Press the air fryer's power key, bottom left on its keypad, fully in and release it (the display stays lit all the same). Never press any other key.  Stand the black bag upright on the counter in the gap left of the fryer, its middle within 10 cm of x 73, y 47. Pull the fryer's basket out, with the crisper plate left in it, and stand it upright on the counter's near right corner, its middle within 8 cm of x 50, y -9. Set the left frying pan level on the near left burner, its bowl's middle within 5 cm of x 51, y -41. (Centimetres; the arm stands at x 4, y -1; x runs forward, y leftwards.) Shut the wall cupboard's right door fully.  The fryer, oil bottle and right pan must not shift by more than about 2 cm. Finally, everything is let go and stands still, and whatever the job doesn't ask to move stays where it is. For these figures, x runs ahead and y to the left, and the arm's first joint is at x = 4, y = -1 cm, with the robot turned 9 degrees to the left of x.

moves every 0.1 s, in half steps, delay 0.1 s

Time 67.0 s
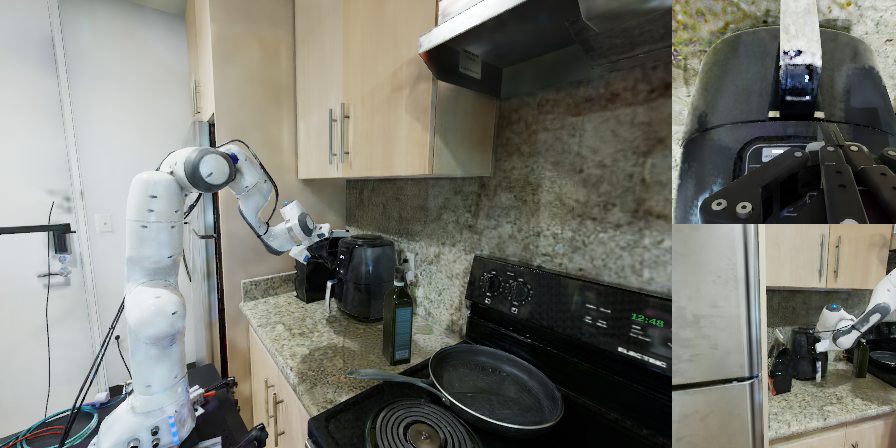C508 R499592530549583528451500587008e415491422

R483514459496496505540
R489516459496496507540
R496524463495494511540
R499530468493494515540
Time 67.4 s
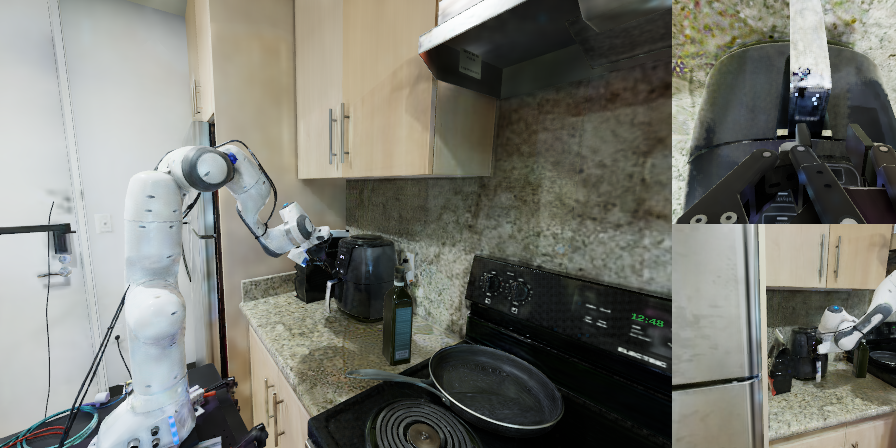C508 R499594527546585526450500587042e415491422

R502536480493496515527
R503540490493496515518
R503538497492496512508
R506532502493496510489
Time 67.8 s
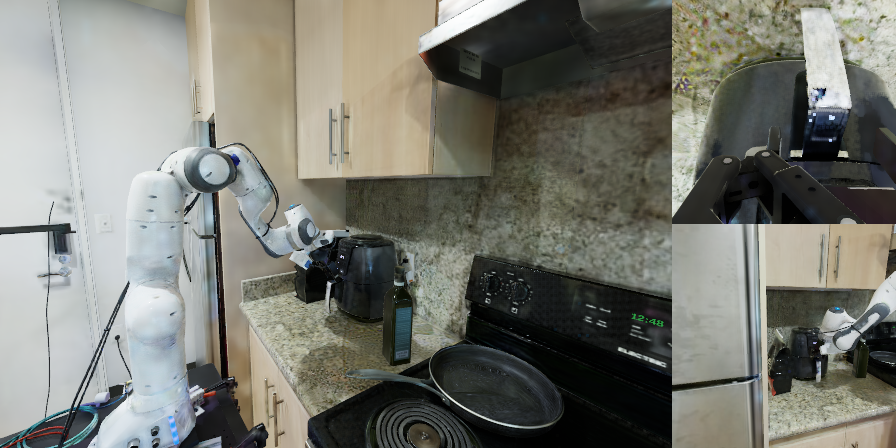C508 R500599525541588525450499586069e417492422

R507526504493498508489
R506522502493498508490
R506520500493498508500
R502516499493498508500
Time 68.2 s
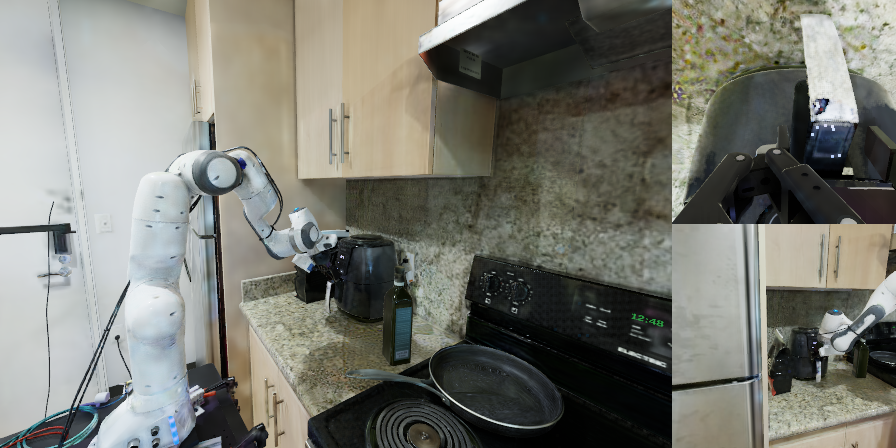C508 R501603526538589524449499586058e420493425

R502516499493498508495
R501516498493500508495
R499512498494500507460
R497506497494498507460
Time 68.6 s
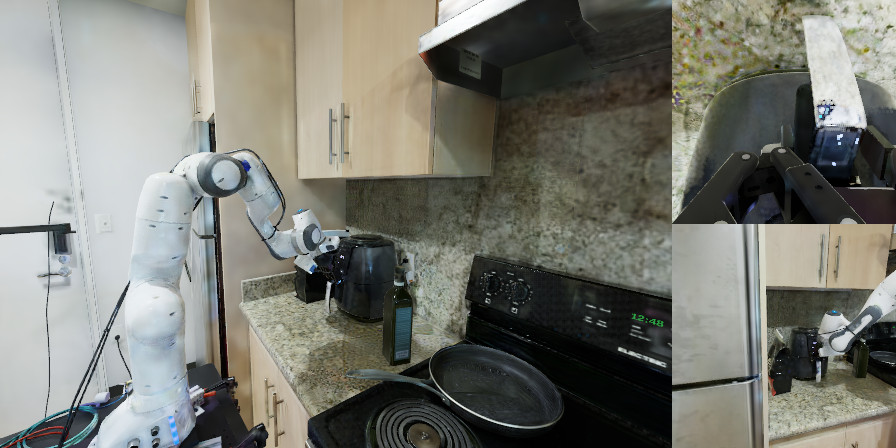C508 R502605526536590523449499586045e421494426

R495502496494498505460
R495500496494498505461
R495500494494498505470
R495500494494498505470
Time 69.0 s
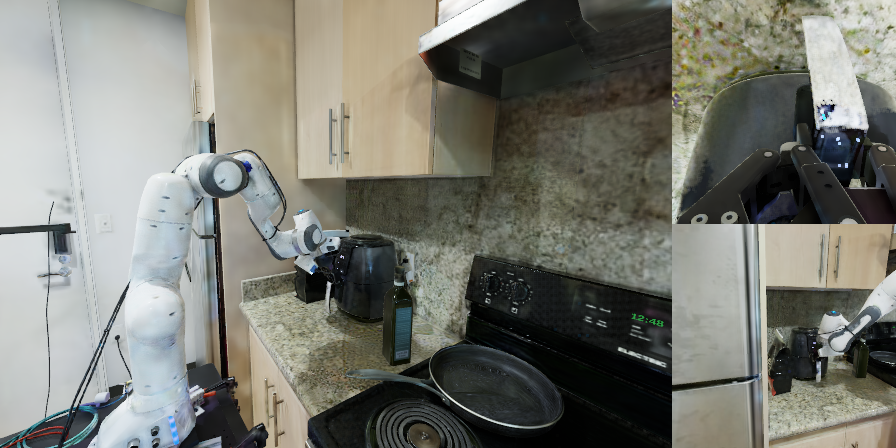C508 R502606526536590523449499586031e422494426

R495500494494498505470
R495500494
R495500494
R495500494
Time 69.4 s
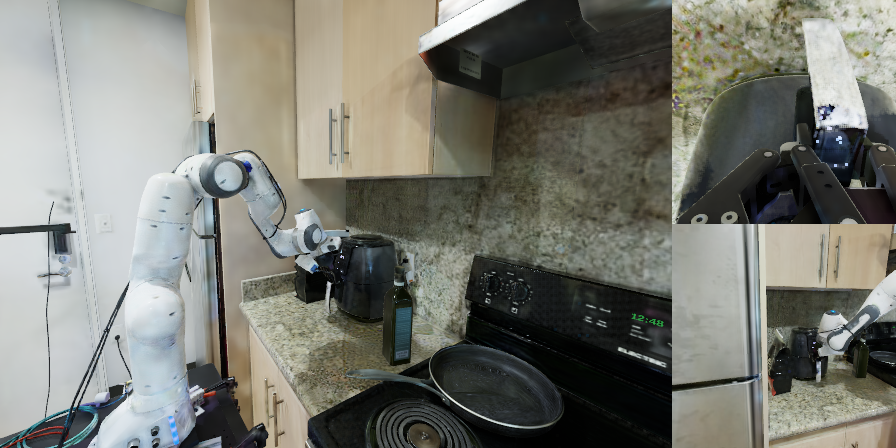C508 R502606526534591521449499586031e422494426

R495500494
R495500494
R495500496
R495500496
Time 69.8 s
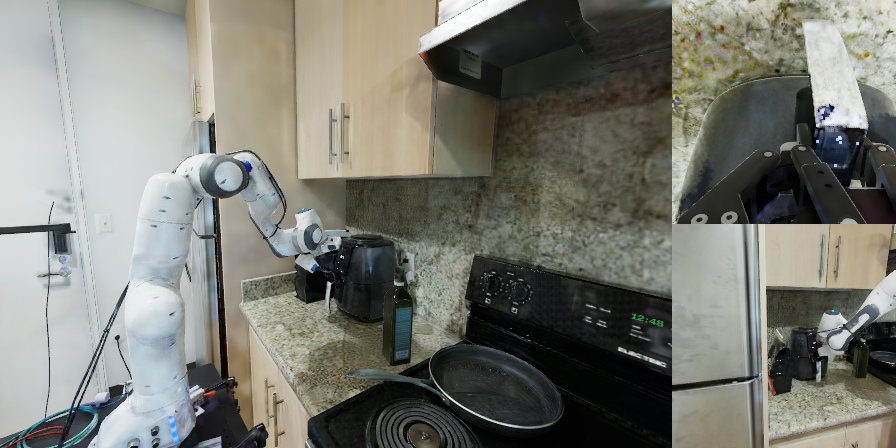C508 R502606526534592521448500586031e421494426

R495500496
R497500497
R497500497
R497500497
R497500497
R486496490
R474494484
R456494472
R438492463
R420492453
R409492448
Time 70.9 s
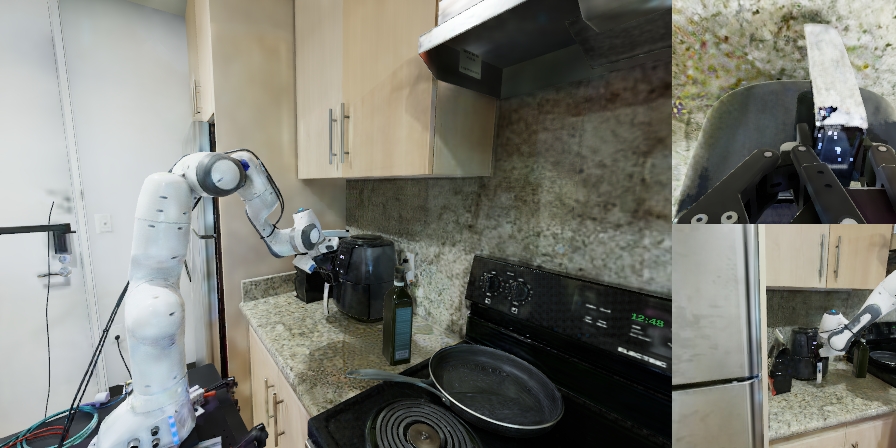C508 R498606523533592520447501585031e419493424

R396490444
R388490441504506501490
R396488450506506502490
R396486450508506502490
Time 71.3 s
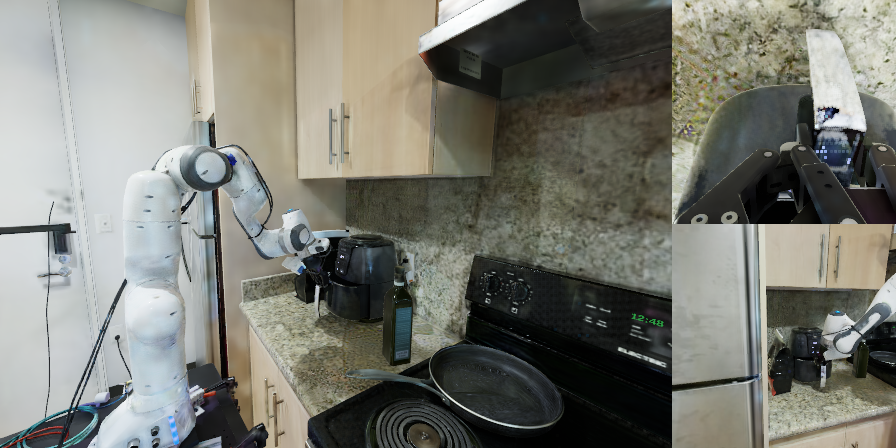C508 R487607516533593518446503584031e412490419

R394486449508508502490
R403482456508508502490
R401480454507508504490
R401476454507508504490
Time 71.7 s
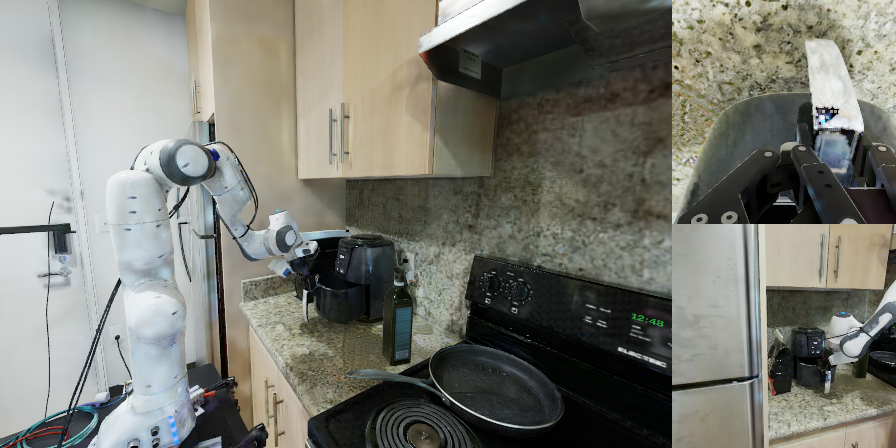C508 R472609508529594515447503584031e402487413

R418470461507508504490
R424466461505506506490
R429464460504506507490
R439464467504506507490
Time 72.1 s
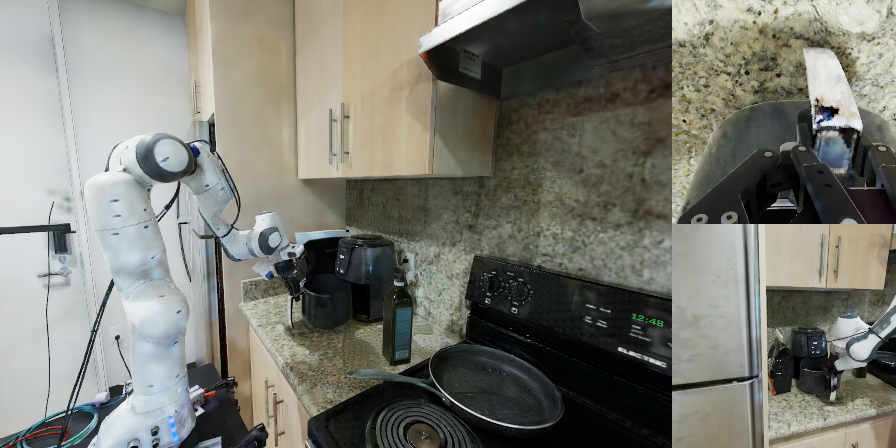C508 R459609501524596512447502585031e394486406

R438472456501506511490
R441478447500506513490
R454480451500506513490
R473480438500506513490
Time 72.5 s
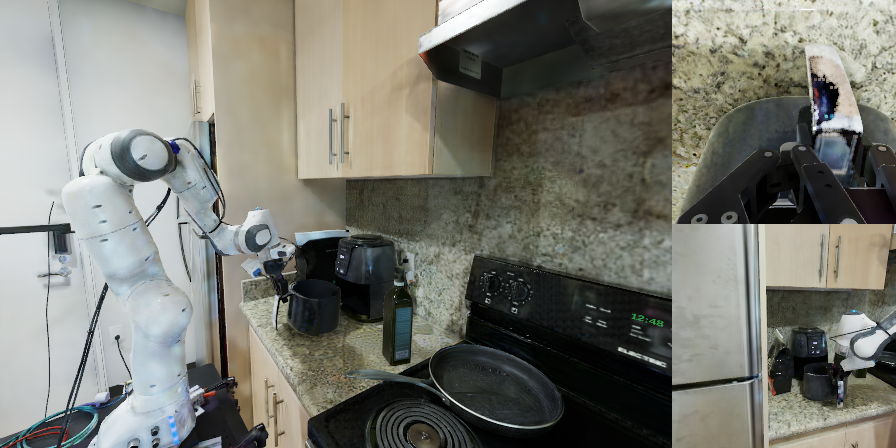C508 R450608492517598507447503585031e388487398

R491482426500508513490
R504482432503508509490
R522482427504510507490
R534484427505510506490
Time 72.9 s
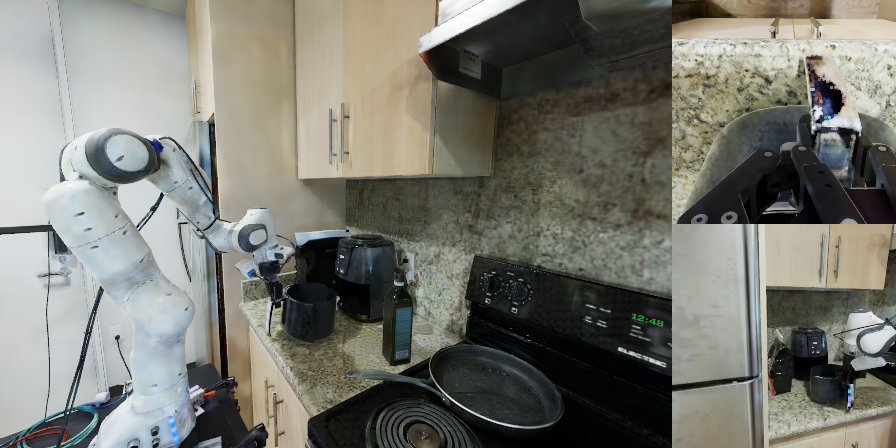C508 R449608480511599503447503585031e384488390

R539484434505510504490
R546484430505510504490
R553484426505510504490
R554486431506510502490
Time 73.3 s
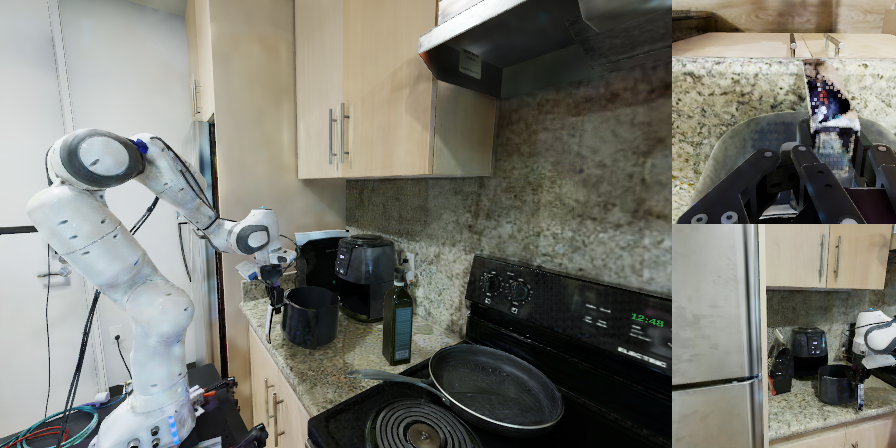C508 R452608471507600502447502585031e382489386

R560486426506510500490
R565486423505510497490
R561486429505510497490
R567486424504510495490
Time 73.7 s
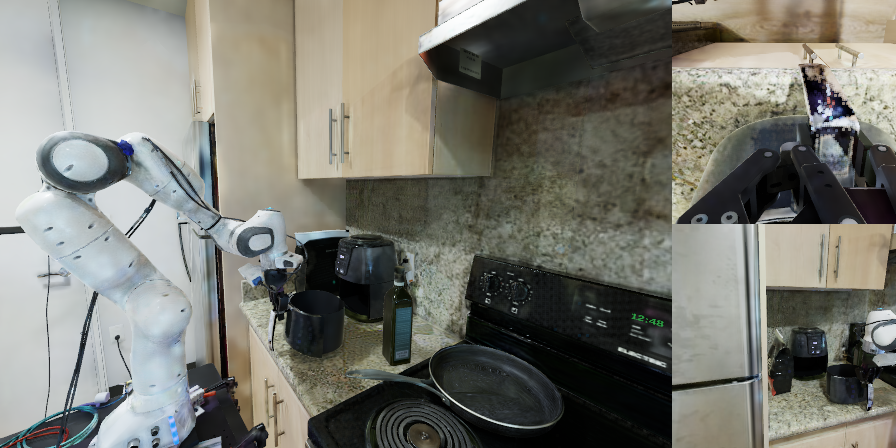C508 R457608460503600502447500585031e379490382

R570488421504510495490
R568488426502510492490
R570488421502510492490
R573488417503508490490
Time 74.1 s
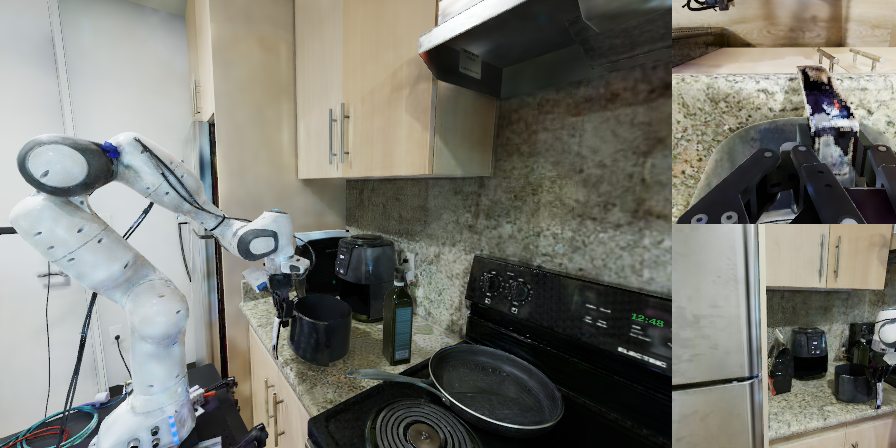C508 R462608450501600502448499585031e377491380

R569488423503508490490
R568490426503510490490
R563490435503510490490
R559490443501510490490
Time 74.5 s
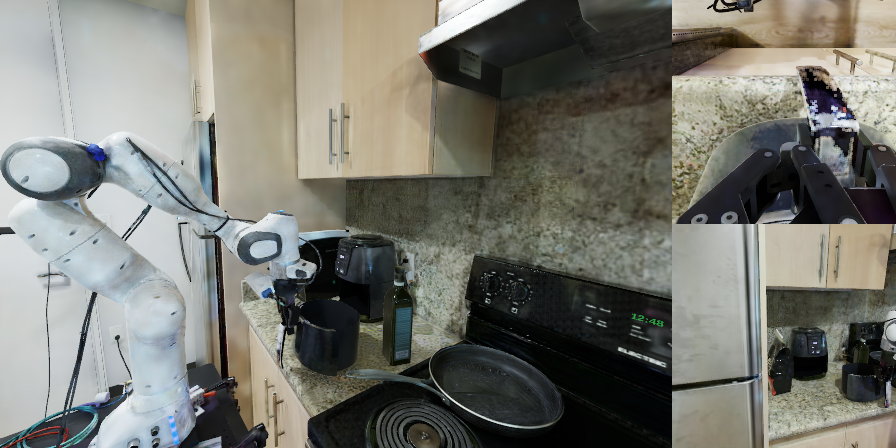C508 R468609439501600503447498585031e375492379

R555492450501510490490
R551492457501510490490
R549494462500510492490
R548496466500510492490
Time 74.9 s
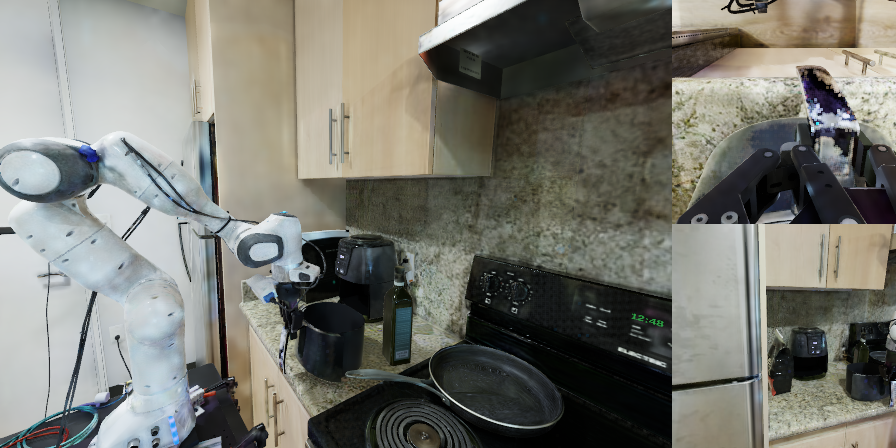C508 R470609435501600503447498585031e375492379

R548498466500510492490
R550500467501510490490
R550502465499510489490
R550502465499510489490
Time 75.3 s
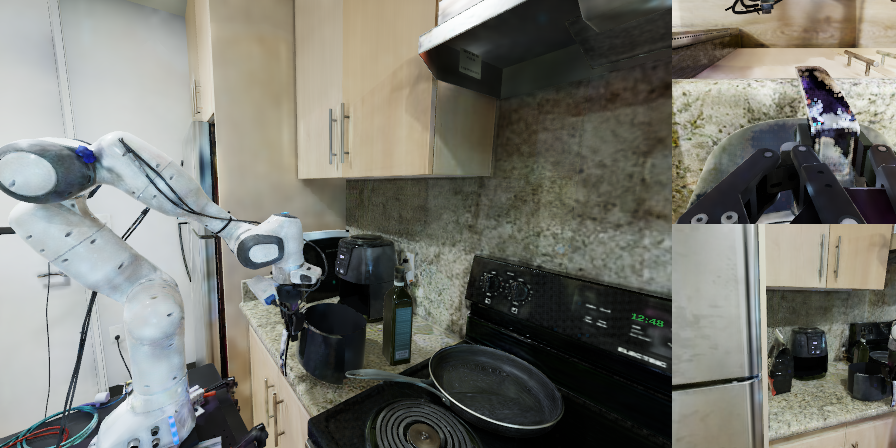C508 R471609433501600504447497585031e375492379

R548502471499510489490
R545502474498510491490
R544502478498510491490
R544502480498510491490
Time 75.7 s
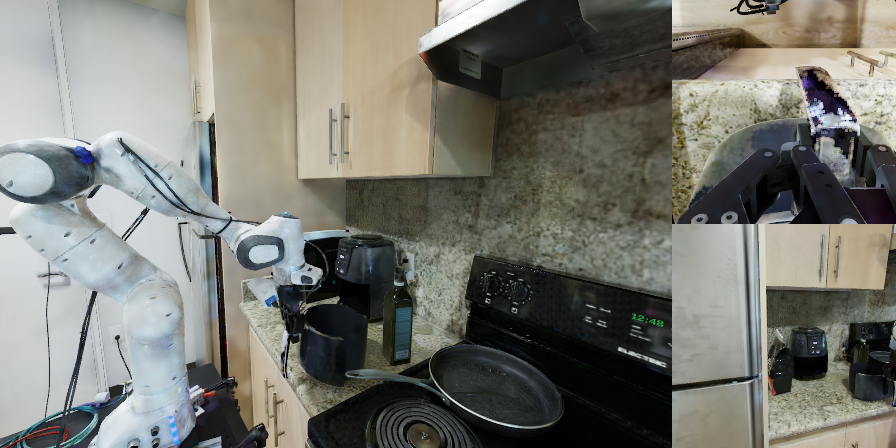C508 R472609431501600504447497585031e375492379

R544502480498510491490
R544502480498510491490
R541502483500510492490
R539502489500508492490
R536502492500508492490
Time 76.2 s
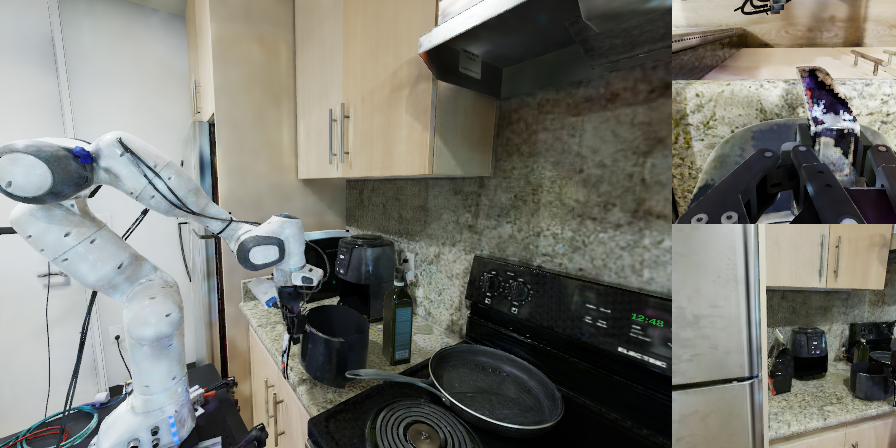C508 R473609430502600504448498585031e375492379

R536502492500508492490
R536502492500508492490
R531502495500508492490
R523500499499506496490
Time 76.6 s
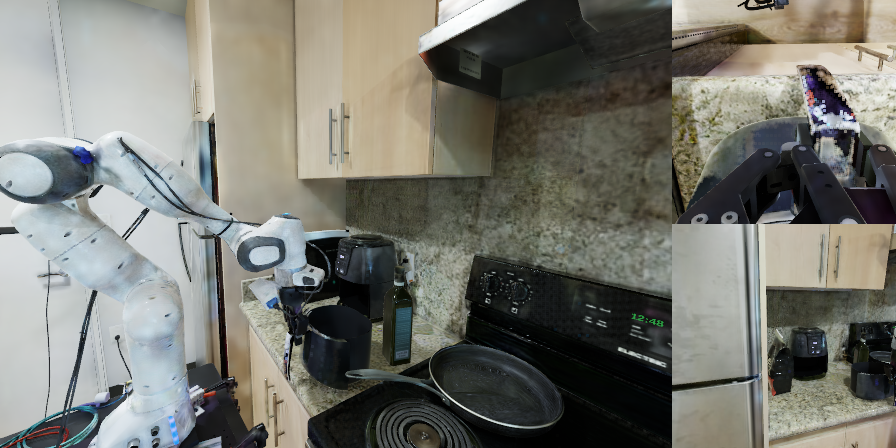C508 R475609429504600504449499586031e375492380

R516500501499504496531
R514500502499504498531
R512500502499504498531
R507500504501504498523
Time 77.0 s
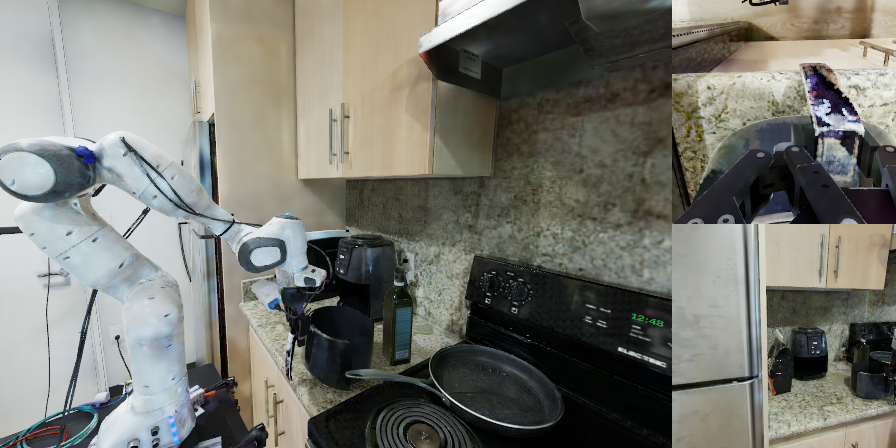C508 R477610428505600503450500587053e376491381

R504496507501502498513
R500492506
R498492506
R496494507
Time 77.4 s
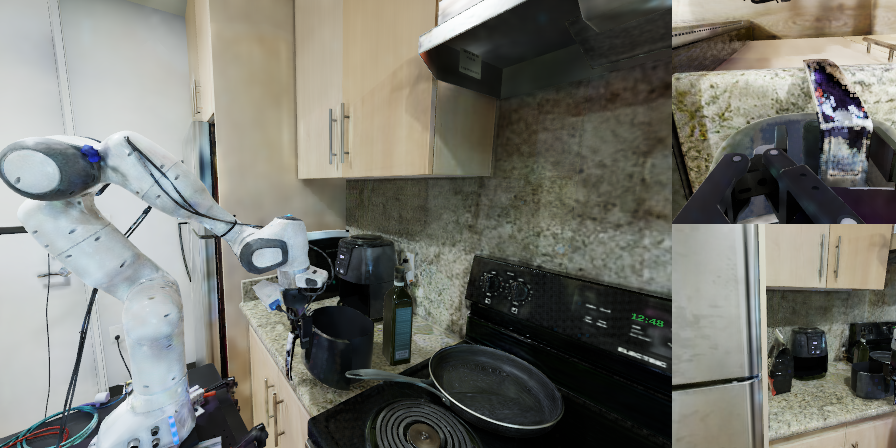C508 R478610428506600503451500587061e377491381

R494496507
R494496507
R494496505
R495496503
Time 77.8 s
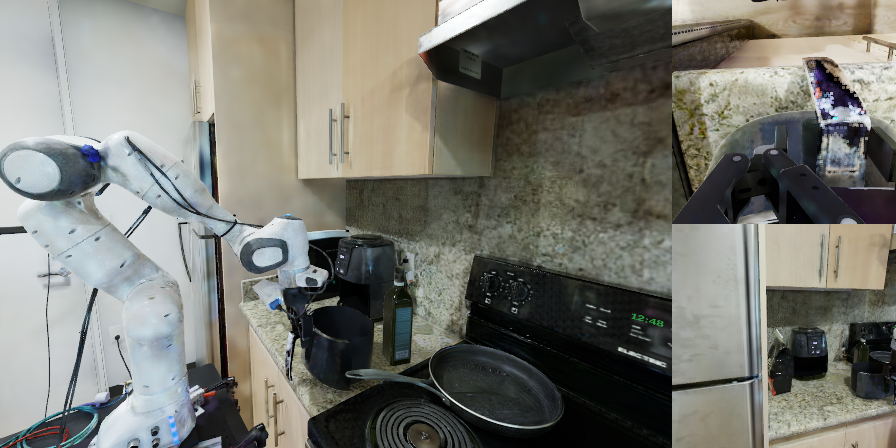C508 R478609429506600503451500587061e377491381

R496498501
R494476498500500500509
R490456497499500502509
R495418490499502502522
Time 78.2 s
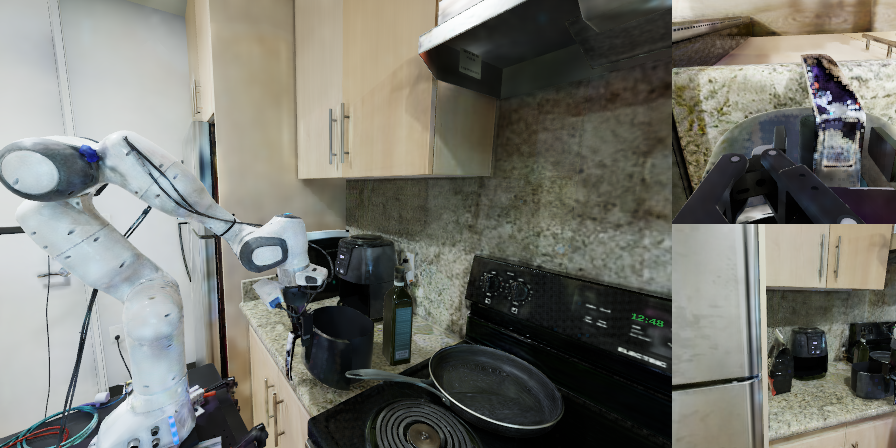C508 R478606429506600503451500587071e374492379

R498388485500502500514
R522404467502508499515
R542432450503514497505
R554464437502518499500
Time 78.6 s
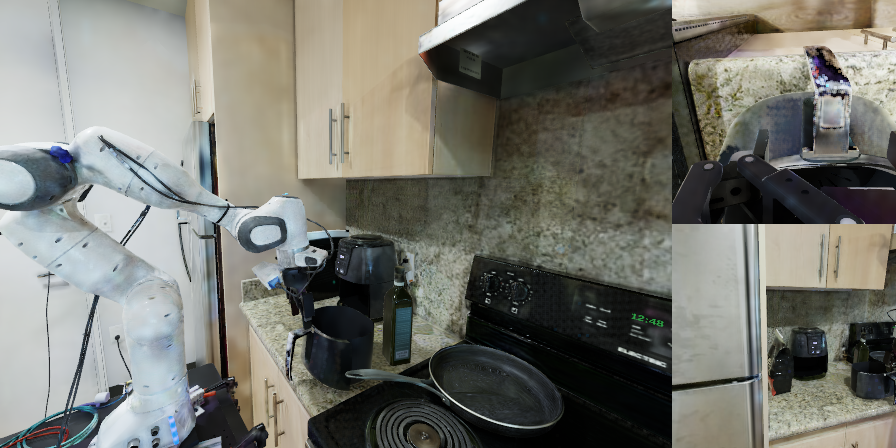C508 R481593427510599504453501588087e370495377

R564490427502520501500
R571502423500518500500
R582510422500518500500
R567512443498512499500
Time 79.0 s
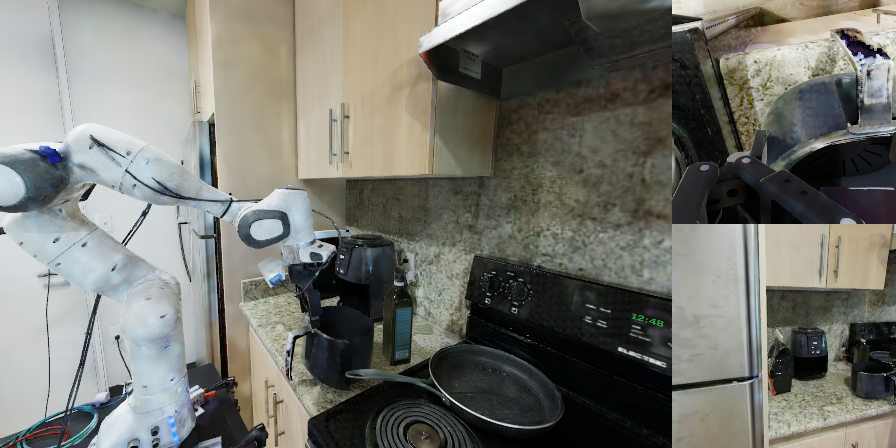C508 R488590417512599505464499593087e370494378

R572514442499512498500
R577514439499512498500
R586514430499514496500
R570514442499510498500
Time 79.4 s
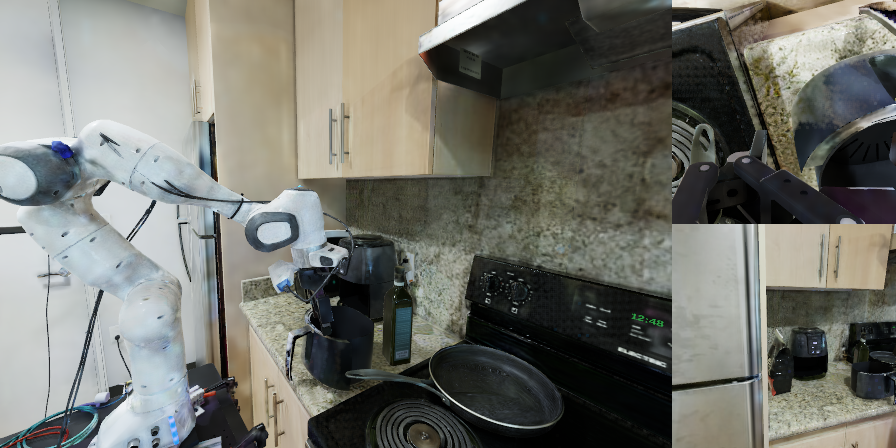C508 R497590410514599505472499596087e376492381

R573514438499510498500
R576514435499512496500
R581514430499512496500
R568514439499510496500
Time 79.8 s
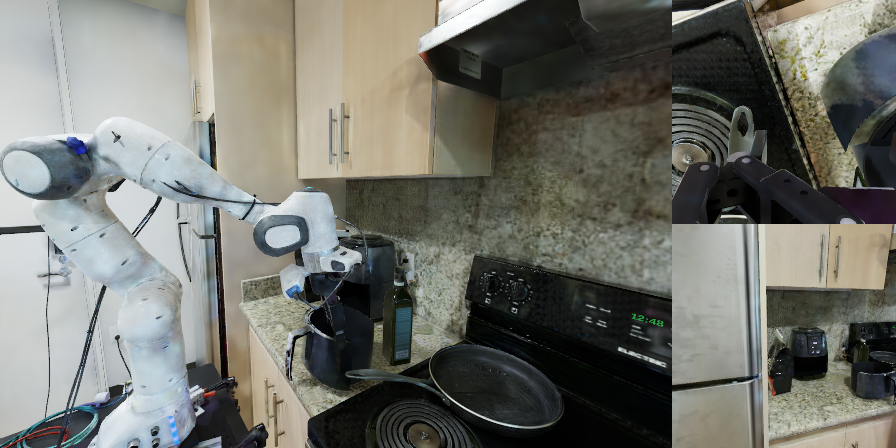C508 R507591402517598504480500598087e383489384

R562514446499508498500
R556514454501508498500
R552514459501506498500
R547514462502506499500
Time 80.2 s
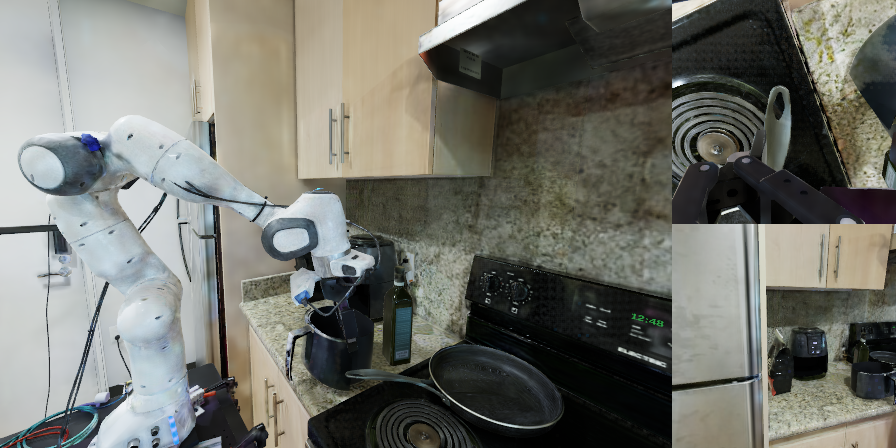C508 R513591396519598502485501599087e388488386

R541514466
R536512471502502499500
R533512472502502499500
R533512474
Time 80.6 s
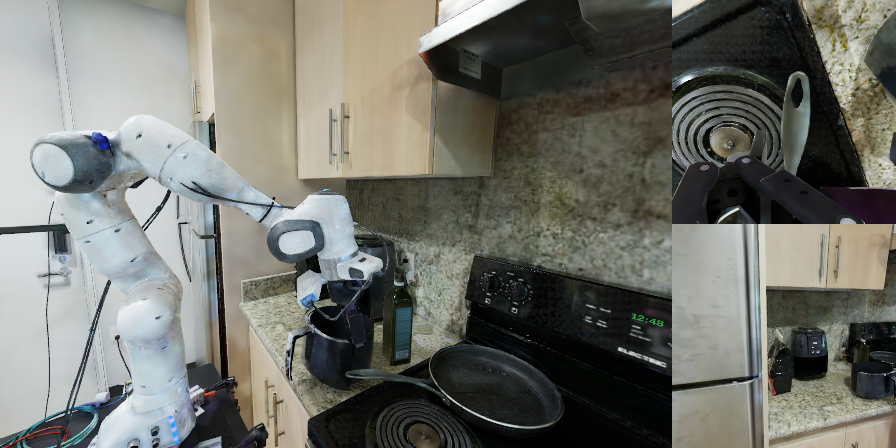C508 R516592394519598502487501599087e391488387

R531512474502502499500
R530512476
R525512480
R522510484
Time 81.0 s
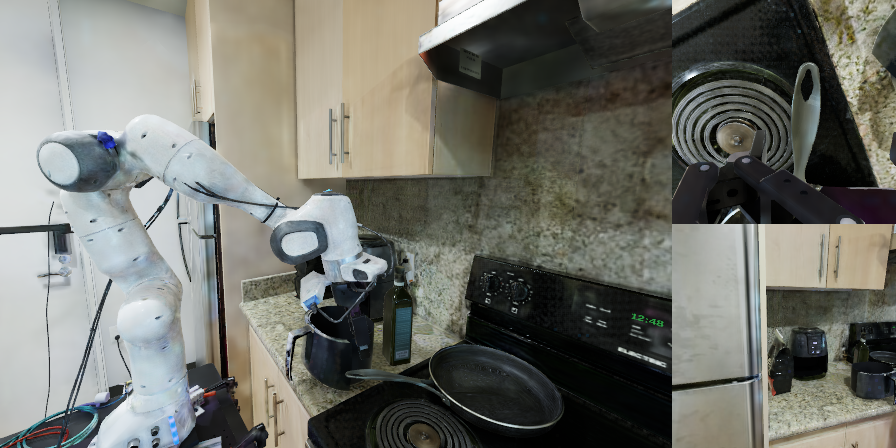C508 R518592392520598501489501599087e393487388

R517510486
R517510486
R514510488
R514510488
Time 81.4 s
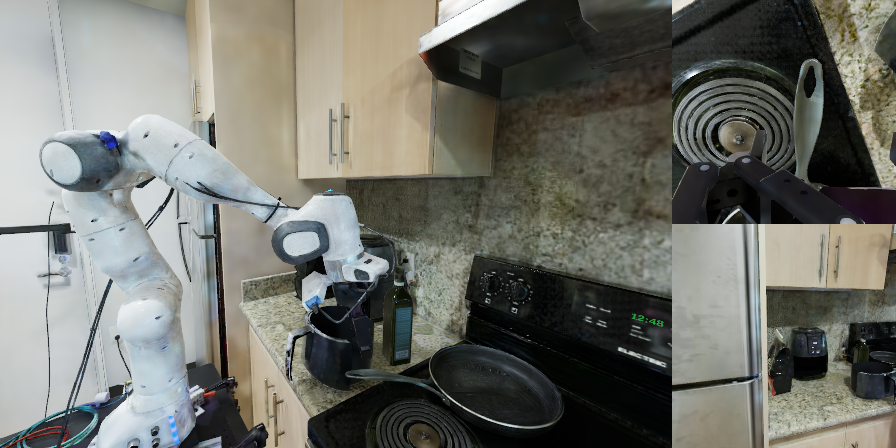C508 R519592392520598502489500599087e394487388

R512510487
R509508490
R506504495
hold
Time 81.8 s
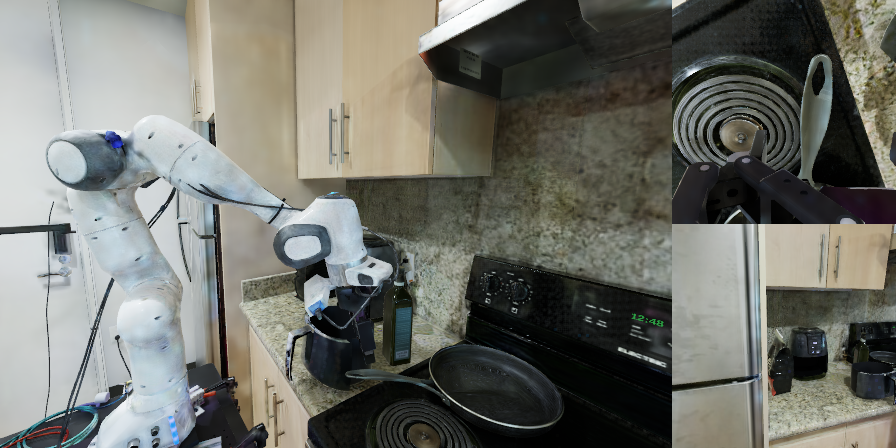C508 R520593390520598502489500599087e395487389

hold
hold
hold
hold
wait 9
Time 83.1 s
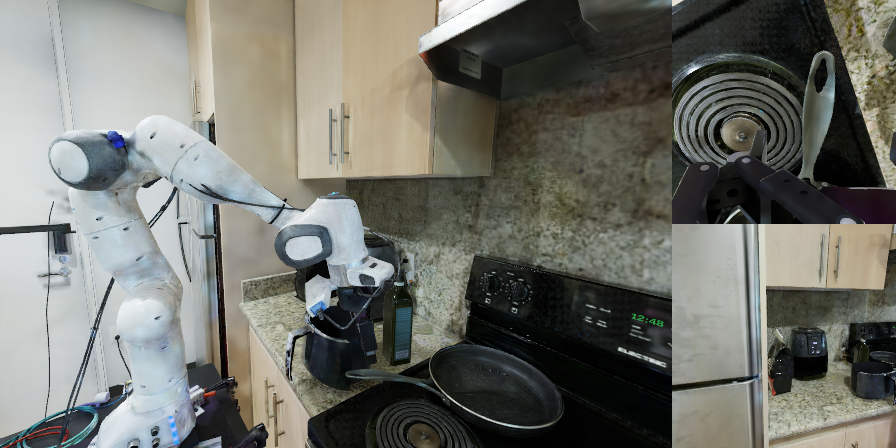C508 R521593390520598502488500599087e396487389

R498502501
R496502501
R496502501
R508520502
R522536504
R530554505501500498494
R537568503498500499494
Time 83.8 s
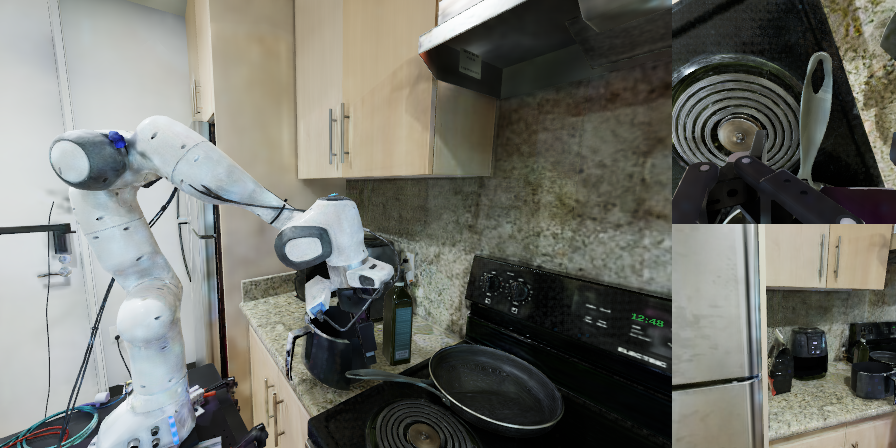C508 R522596391520598504489498599084e399487390

R532560499498500499495
R528556496496500499492
R525550493498498499492
R521544494498498499494
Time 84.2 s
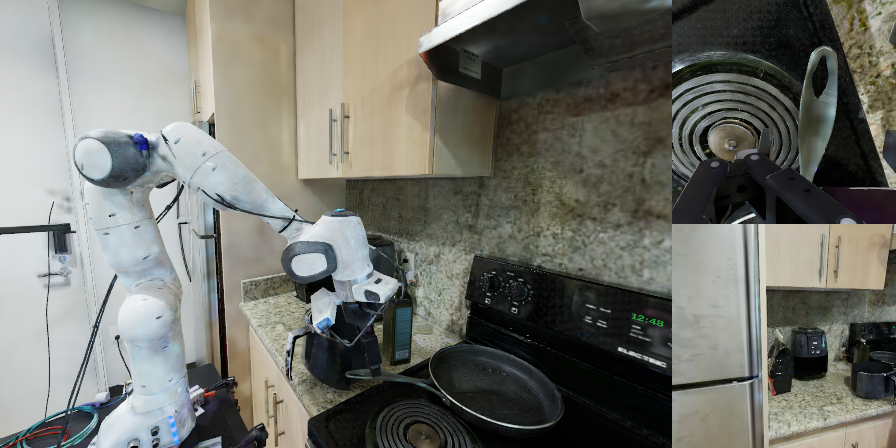C508 R524603392520598504489499599073e404487393

R519540493498498499488
R519534493496500499488
R518532495498500499488
R516530494
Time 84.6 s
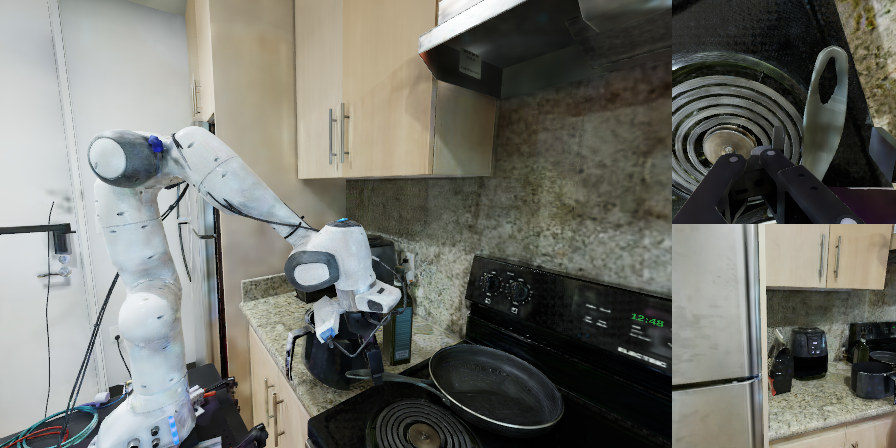C508 R525607392520598504489499599061e408487395

R516524494
R515524492497498497492
R517524493497498497492
R514520494496500499493
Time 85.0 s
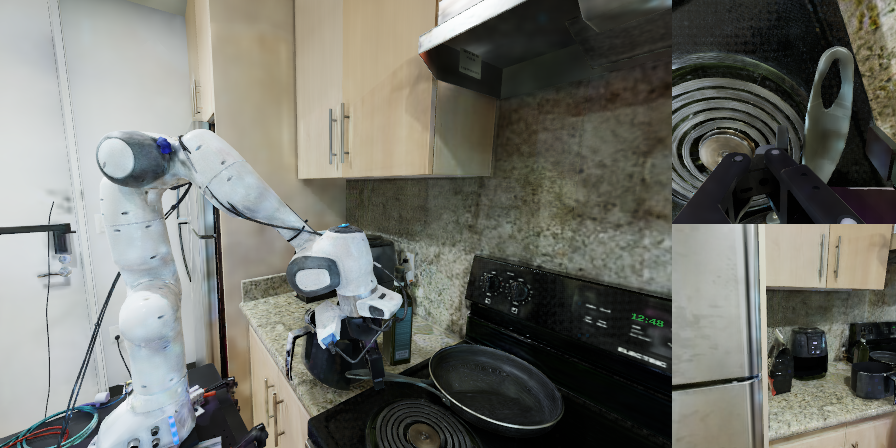C508 R526609392520598504489498599053e411488396

R512518493498500499460
R512512493498500499460
R512510493499500498460
R512508493497500497460
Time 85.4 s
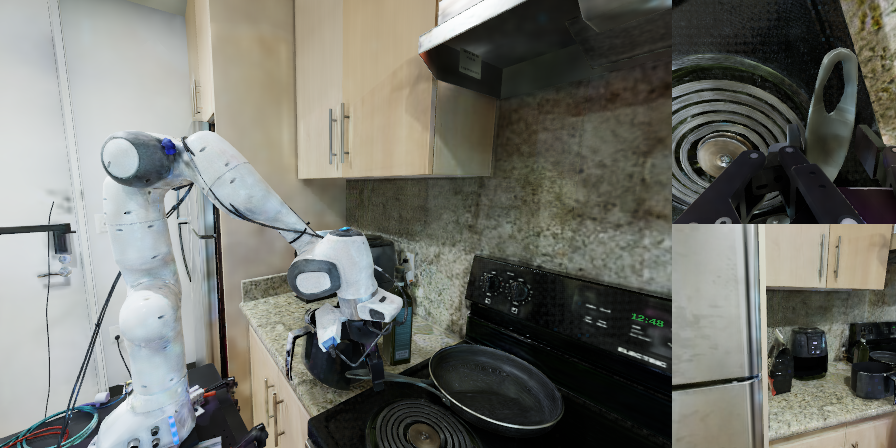C508 R526611392520598504489498599034e412488396

R512508493496498499466
R510508495498498499473
R509506497498498499473
R507506496498500499473
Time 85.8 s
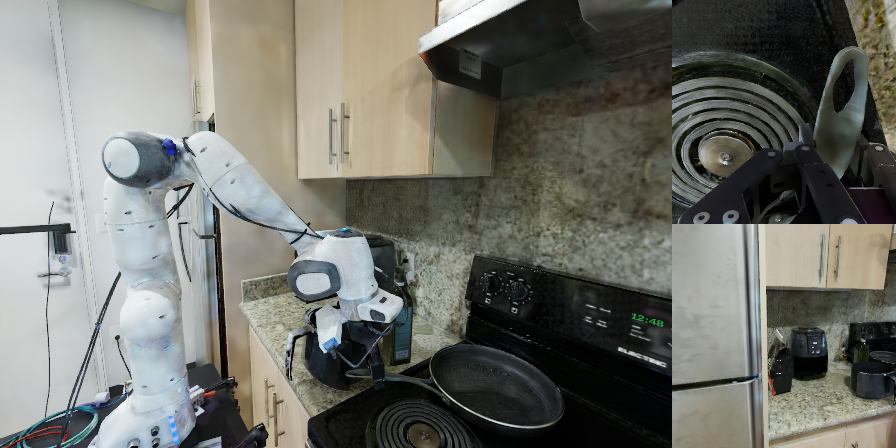C508 R526611391520598504488499599027e412488397

R507504498
R507504498
R507504498
R507504498
R507504498
R507504498
R507504498
R507504498
R507504498
R507504498
R507504498
R507504498
R500492492
R494482486
R472480467498498501490
R452480446498494501490
R430480429498492501490
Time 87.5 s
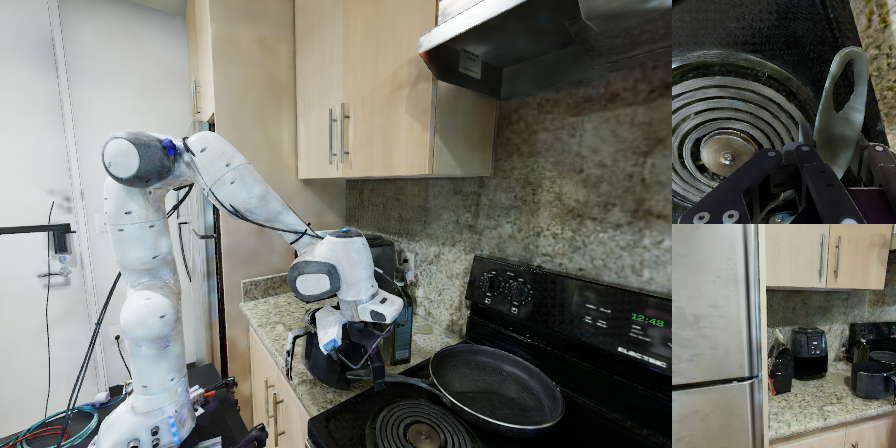C508 R526611389521598503487500599027e411488395

R411482421499490502490
R418482440501492502490
R414484447503492503490
R409486448503492505490
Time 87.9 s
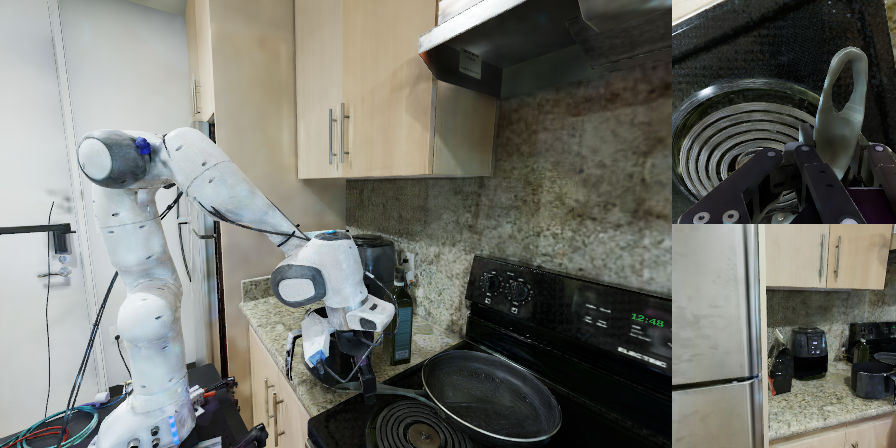C508 R518610379521598502483501599027e404487391

R421486457503492505490
R416486454503492505490
R411486448501490504490
R423486458501492504490
